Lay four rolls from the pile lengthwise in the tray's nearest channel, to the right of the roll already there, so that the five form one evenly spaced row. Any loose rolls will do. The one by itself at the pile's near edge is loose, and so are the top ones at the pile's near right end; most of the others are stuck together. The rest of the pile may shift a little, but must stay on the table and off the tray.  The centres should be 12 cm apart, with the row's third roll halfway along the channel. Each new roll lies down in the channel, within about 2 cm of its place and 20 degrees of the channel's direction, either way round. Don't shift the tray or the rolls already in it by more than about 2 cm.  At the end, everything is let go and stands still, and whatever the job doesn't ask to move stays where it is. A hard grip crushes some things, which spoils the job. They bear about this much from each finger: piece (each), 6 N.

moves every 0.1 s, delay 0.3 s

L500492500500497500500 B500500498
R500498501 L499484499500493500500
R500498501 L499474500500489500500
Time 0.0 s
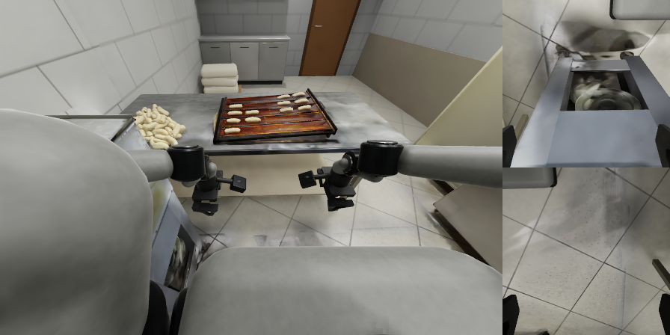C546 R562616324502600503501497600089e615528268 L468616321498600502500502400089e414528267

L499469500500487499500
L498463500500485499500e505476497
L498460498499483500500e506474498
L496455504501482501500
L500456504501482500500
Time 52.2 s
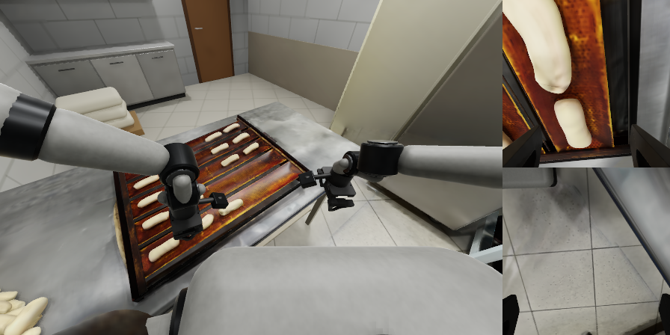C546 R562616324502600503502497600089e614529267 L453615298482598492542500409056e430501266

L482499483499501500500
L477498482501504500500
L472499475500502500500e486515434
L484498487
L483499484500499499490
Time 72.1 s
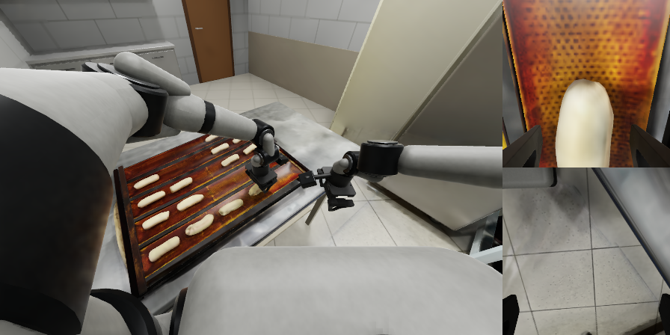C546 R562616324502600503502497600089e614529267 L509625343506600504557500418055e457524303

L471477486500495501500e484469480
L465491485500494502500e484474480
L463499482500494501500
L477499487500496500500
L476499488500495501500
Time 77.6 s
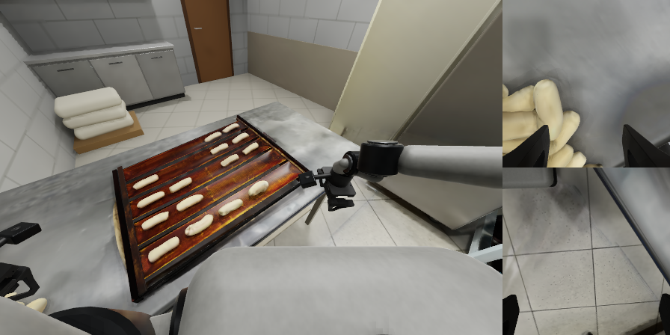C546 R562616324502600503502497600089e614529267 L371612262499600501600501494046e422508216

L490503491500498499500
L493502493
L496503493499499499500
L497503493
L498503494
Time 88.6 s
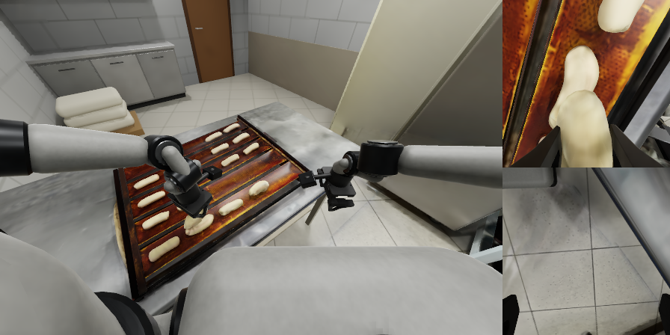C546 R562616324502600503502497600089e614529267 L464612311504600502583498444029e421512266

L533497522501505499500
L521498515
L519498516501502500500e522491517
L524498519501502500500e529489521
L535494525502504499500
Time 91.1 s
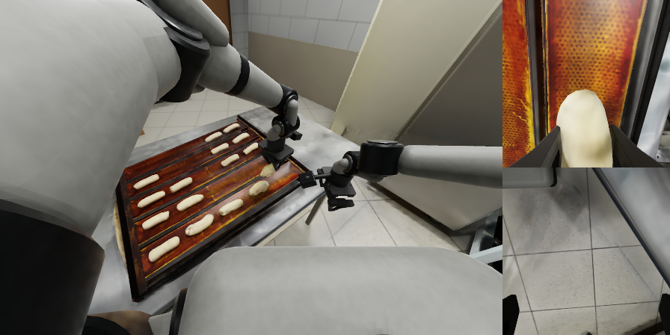C546 R562616324502600503502497600089e614529267 L523607351506600504561500421029e478511301

L524508505499503499500
L514512503
L509515505
L507516504
L508513501
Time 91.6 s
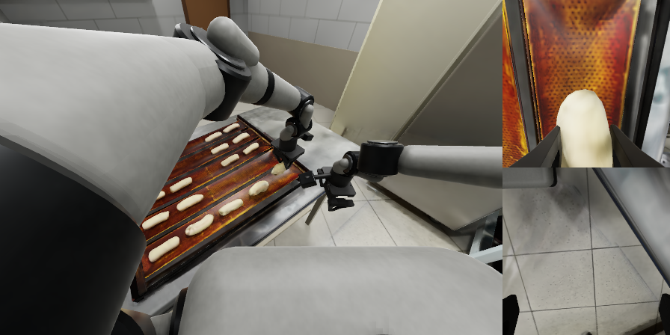C546 R562616324502600503502497600089e614529267 L532612357506600504558500419029e487518303

L507511501
L505509502
L505507502
L504506502
L504505502
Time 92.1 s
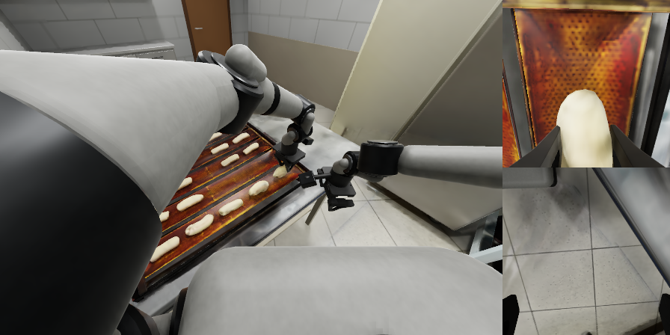C546 R562616324502600503502497600089e614529267 L533617359506600504559500419029e490523304

L504506502
L504506502
L503504501
L502502501
hold
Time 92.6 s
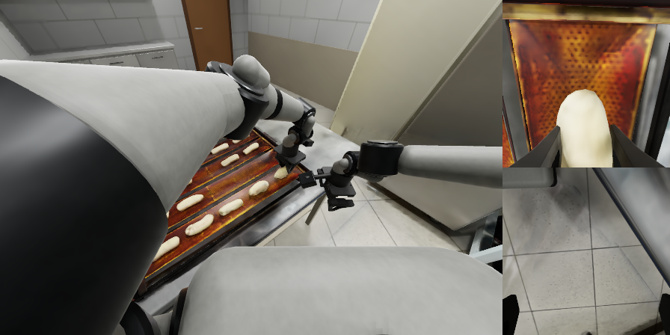C546 R562616324502600503502497600089e614529267 L535620359506600504559499419029e492526304

hold
hold
L500501501500501499527
L500501500500501500527
L500501501501500500515
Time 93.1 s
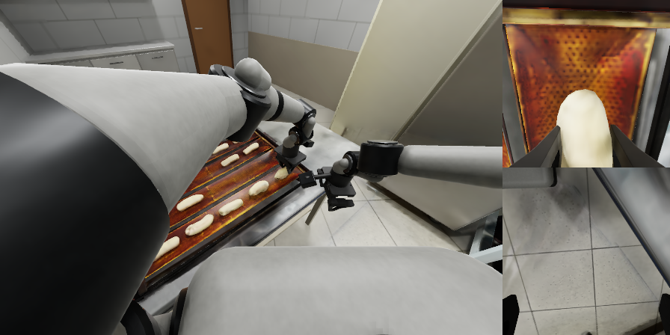C546 R562616324502600503502497600089e614529267 L535620360506600504559499419029e493526304

hold
hold
hold
hold
hold
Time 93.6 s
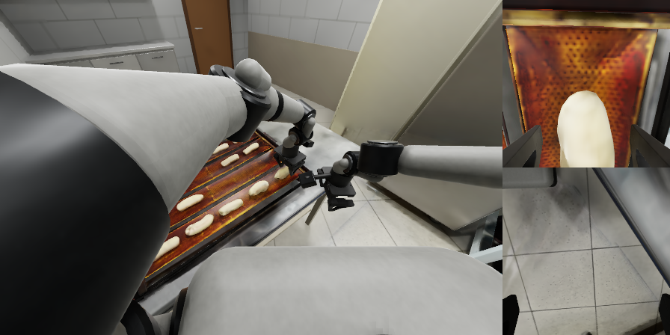C546 R562616324502600503502497600089e614529267 L535621360506600504558499419055e493526304

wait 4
L500491499
L500483499
L498473502
L497467503
L499460501
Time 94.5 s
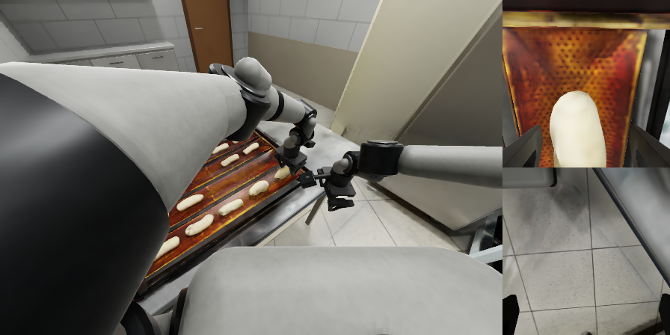C546 R562616324502600503502497600089e614529267 L536619359507600504557499418055e492524303

L501455500
L500452500
Re500500501 L500470500e495487497
L499469501
L496482500
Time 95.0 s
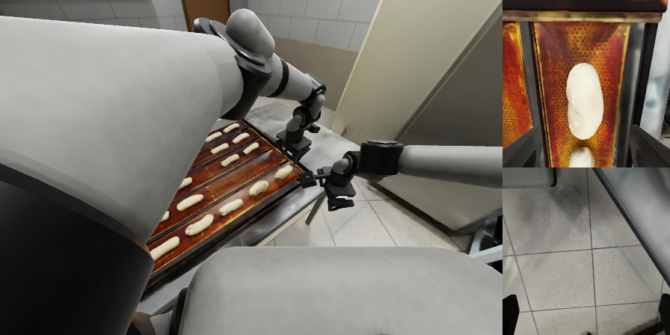C546 R562616324502600503502497600089e614529267 L536600360506600505558500418055e491515301

L497488502
L500497500
hold
hold
hold
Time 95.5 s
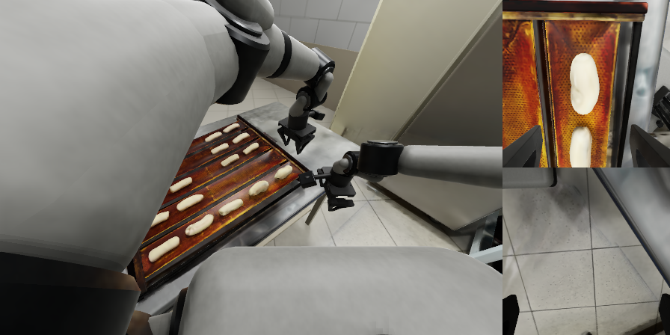C546 R562616324502600503502497600089e614529267 L536592360507600505558500418055e491510299

hold
hold
hold
hold
hold
hold
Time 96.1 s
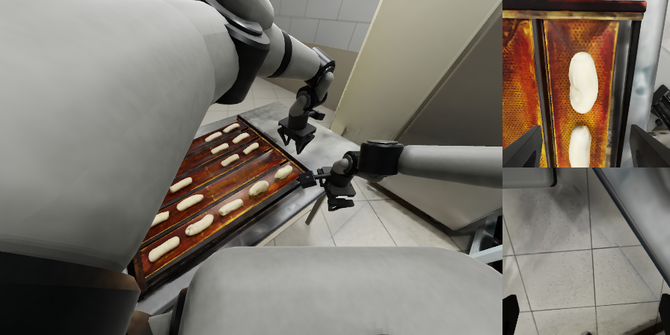C546 R562616324502600503502497600089e614529267 L536592360506600504558500418055e491510299

hold
hold
hold
hold
hold
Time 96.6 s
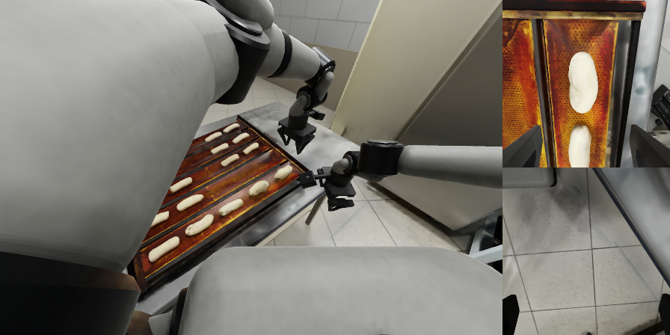C546 R562616324502600503502497600089e614529267 L536592359506600504558500418055e491510299

hold
hold
hold
hold
hold
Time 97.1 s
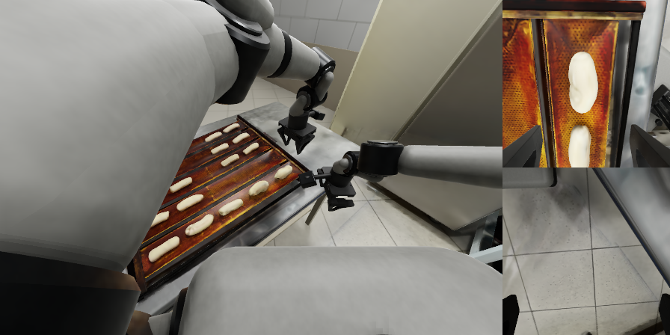C546 R562616324502600503502497600089e614529267 L536592359506600504558500418055e491510299

done
